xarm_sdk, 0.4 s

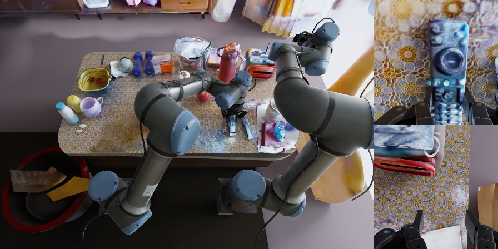R 600 -585 210, 32 0 -95, 4 -100 1, 54. L 399 -294 12, -14 0 -99, -2 -100 0, 38. Camera -183 -45 1019, 49 0 -87, 0 -100 0
right.set_servo_cartesian([600.1, -584.8, 210.1, 179.5, -18.4, 2.5])
right.set_gripper_position(522)
left.set_servo_cartesian([398.7, -294.0, 12.4, -179.9, 7.8, -1.1])
left.set_gripper_position(364)

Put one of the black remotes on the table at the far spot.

right.set_servo_cartesian([600.1, -584.8, 210.1, 179.5, -18.3, 2.5])
right.set_gripper_position(527)
left.set_servo_cartesian([398.3, -291.9, 33.1, -179.8, 7.9, -0.8])
left.set_gripper_position(4)
